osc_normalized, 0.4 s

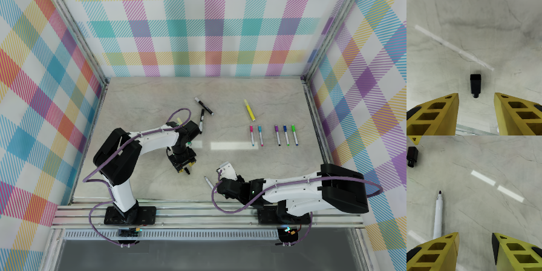R 135 -76 43, 57 34 -75, 52 -85 2, 33. L 201 90 36, -16 -10 -98, 55 -83 -1, 36. Camera -169 1 952, 50 1 -87, 0 -100 -1

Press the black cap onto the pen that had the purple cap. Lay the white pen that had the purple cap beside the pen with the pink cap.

[-0.092, 0.130, -0.070, -0.006, 0.001, 0.069, 0.26, 0.000, 0.000, 0.000, 0.000, 0.000, 0.000, 0.20]
